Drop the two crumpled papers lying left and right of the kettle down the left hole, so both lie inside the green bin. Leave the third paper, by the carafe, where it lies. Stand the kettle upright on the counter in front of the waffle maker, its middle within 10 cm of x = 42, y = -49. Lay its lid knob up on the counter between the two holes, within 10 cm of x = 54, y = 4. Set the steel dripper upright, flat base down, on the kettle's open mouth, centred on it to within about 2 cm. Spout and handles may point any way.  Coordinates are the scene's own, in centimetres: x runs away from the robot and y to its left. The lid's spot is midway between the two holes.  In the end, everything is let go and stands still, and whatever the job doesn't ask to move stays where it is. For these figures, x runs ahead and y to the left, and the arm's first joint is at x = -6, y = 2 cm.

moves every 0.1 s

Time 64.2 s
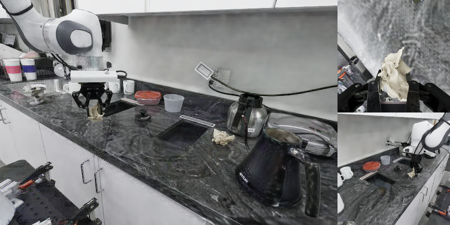C521 R433568401500600500591500541042e400430314

hold
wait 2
R500501514501503499490
R499502527501506499490
R497504540502509499490
R495506549502512499490
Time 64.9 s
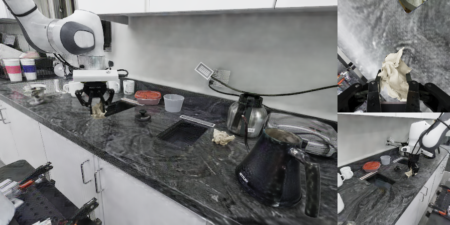C521 R433567408501600503593498537042e402430318

R493508553502513499490
R493508540500510500490
R494508540500510499490
R495507542501511499490
R495506548502512498490
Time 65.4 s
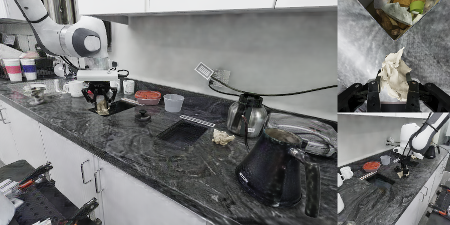C521 R432569423501600505597498524042e405433331

R495505537501509498490
R495506539501510498490
R495506542501511498490
R495506548501512498490
R495505538501509499490
